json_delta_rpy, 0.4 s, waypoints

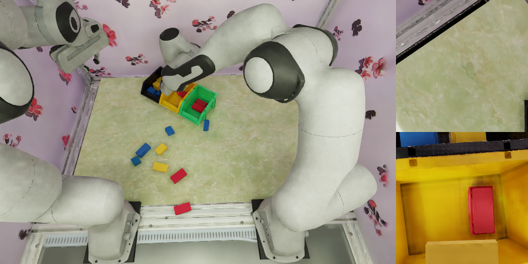R 554 68 143, 12 -6 -99, 76 -63 13, 31. L 499 390 313, -1 0 -100, 83 -55 -1, 37. Camera -115 1 851, 51 -1 -86, -2 -100 0

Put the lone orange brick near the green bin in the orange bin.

{"right": {"position": {"x": 25.2, "y": 20.2, "z": -59.1}, "rotation": {"roll": -2.7, "pitch": -1.0, "yaw": 5.5}, "grip": 0.15}, "left": {"position": {"x": -0.2, "y": -0.2, "z": 0.1}, "rotation": {"roll": -0.1, "pitch": 0.0, "yaw": 0.0}, "grip": 0.49}}
